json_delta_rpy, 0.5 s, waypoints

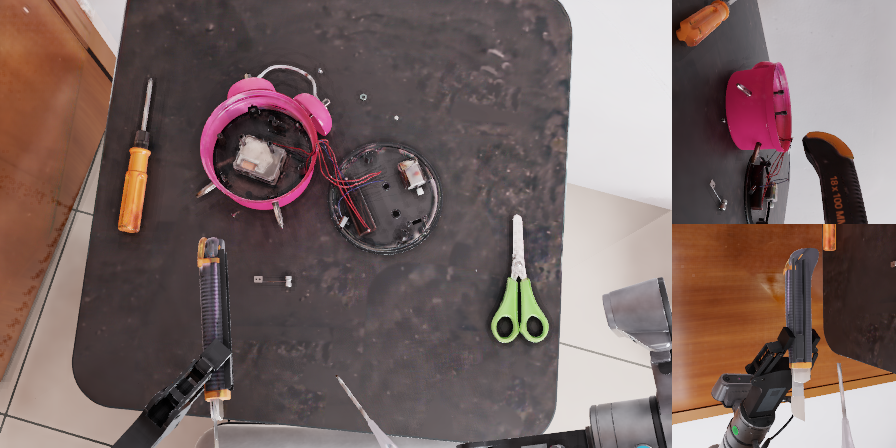R 86 -40 173, -14 92 -37, -5 -38 -92, 14. L 168 126 129, 75 -62 -22, 13 -20 97, 30. Camera 144 11 840, 20 1 -98, 0 -100 -1

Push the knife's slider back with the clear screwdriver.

{"right": {"position": {"x": -15.5, "y": 26.7, "z": -1.4}, "rotation": {"roll": 1.6, "pitch": 1.5, "yaw": -1.0}, "grip": 0.00}, "left": {"position": {"x": -0.1, "y": -7.5, "z": 5.0}, "rotation": {"roll": -10.7, "pitch": 1.3, "yaw": 1.0}, "grip": 0.00}}
